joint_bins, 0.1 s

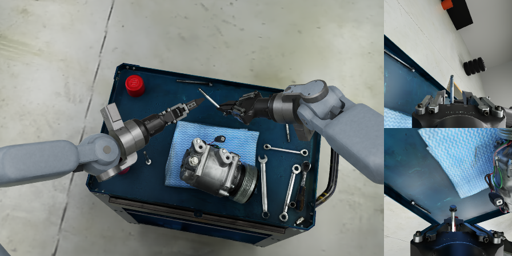R joints -135 -57 73 82 -82 5 33, 555 -7 121, 14 75 -65, -91 35 21, 7. L joints 152 33 -85 -110 -151 -18 13, 548 53 148, 69 -66 -30, -6 -46 89, 33. Camera 129 -8 1160, 32 6 -94, 18 -98 0

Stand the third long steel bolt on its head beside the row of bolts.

128 128 128 128 128 128 128 0 130 132 127 131 127 127 128 82
